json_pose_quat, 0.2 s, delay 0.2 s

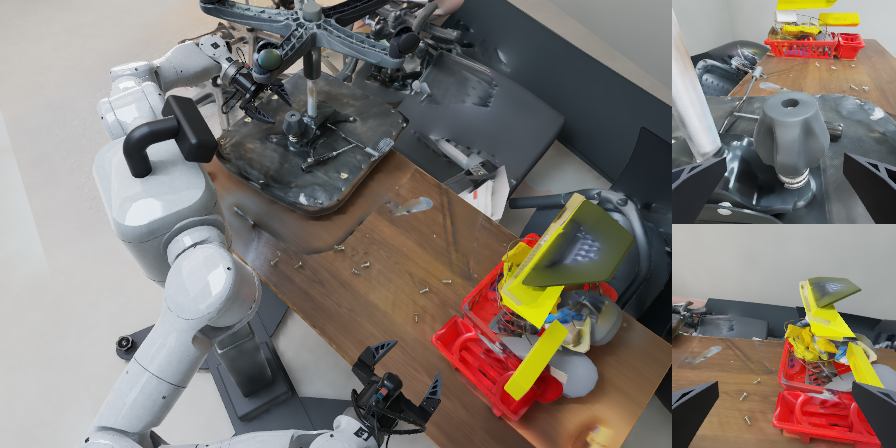R 258 -420 331, 89 36 -29, 38 -92 2, 90. L 372 423 166, 44 -82 -37, -88 -47 -1, 90. Camera 6 -584 1216, 26 47 -84, 88 -48 0
{"right": {"position": [0.258, -0.420, 0.331], "rotation": [0.107, -0.787, -0.164, -0.585], "gripper": 0.090}, "left": {"position": [0.372, 0.423, 0.166], "rotation": [0.285, 0.709, -0.429, 0.482], "gripper": 0.090}}

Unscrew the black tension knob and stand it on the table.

{"right": {"gripper": 0.089}, "left": {"position": [0.396, 0.367, 0.142], "rotation": [0.292, 0.707, -0.429, 0.480], "gripper": 0.082}}
